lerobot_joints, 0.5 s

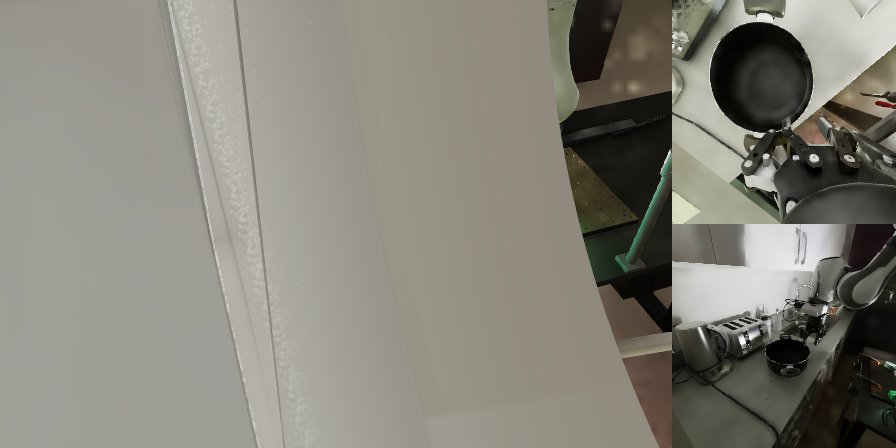R joints 6 -1 13 -148 -6 152 -108, 439 144 172, 10 -2 -99, -74 -67 -6, 52. Camera 782 1022 1162, -24 -67 -70, -94 33 0
{"j1.pos": 5.7, "j2.pos": -1.4, "j3.pos": 13.4, "j4.pos": -148.1, "j5.pos": -5.6, "j6.pos": 152.3, "j7.pos": -107.7, "grip.pos": 60}

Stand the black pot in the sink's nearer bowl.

{"j1.pos": 3.6, "j2.pos": 0.8, "j3.pos": 11.0, "j4.pos": -144.6, "j5.pos": -1.9, "j6.pos": 147.4, "j7.pos": -110.8, "grip.pos": 60}
